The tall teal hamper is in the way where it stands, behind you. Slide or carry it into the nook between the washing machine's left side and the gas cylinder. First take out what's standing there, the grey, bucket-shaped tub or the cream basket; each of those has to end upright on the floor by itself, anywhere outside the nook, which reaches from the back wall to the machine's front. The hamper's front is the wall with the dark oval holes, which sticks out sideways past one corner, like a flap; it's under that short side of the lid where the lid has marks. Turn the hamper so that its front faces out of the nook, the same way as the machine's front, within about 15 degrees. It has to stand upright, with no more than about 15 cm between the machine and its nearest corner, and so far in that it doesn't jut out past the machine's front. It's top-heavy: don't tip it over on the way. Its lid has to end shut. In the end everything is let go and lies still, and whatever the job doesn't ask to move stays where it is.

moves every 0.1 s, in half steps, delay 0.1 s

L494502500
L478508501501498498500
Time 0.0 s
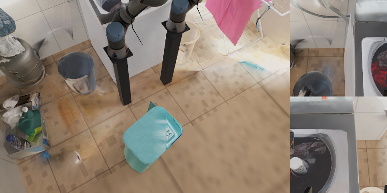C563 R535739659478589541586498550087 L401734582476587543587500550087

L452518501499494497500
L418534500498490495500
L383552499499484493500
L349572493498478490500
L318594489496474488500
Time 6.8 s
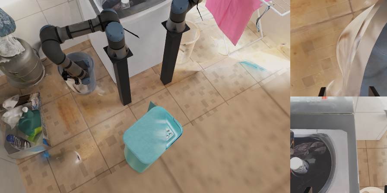C563 R535739659478589541586498550087 L356967519497599514478486597057

L500520500500500500460
L500510500500500500460
L500504500
L500502500500500500460
L500500500500500500469
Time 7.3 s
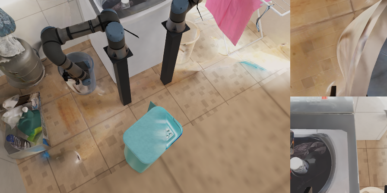C563 R535739659478589541586498550087 L356970519497599514478486596024

L500500500500500500483
L500500500500500500483
L500500500500500500490
L500494500500500500493
L500494500500500500493
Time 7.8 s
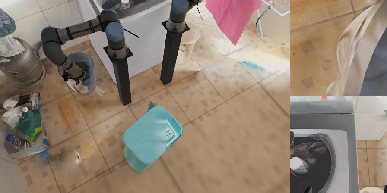C563 R535739659478589541586498550087 L356970519497599513478486597007

L500494500500500500493
L498494499
L496494498
L498496499
hold
